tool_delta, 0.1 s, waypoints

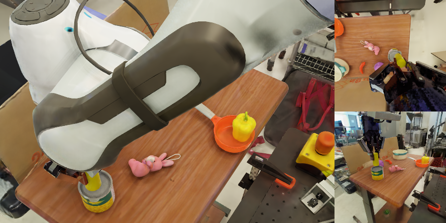R -138 620 371, 1 100 -3, -59 -1 -81, 30. Camera 743, 0 77 63, 100 0 0

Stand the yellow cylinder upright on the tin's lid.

R492496502502497502470
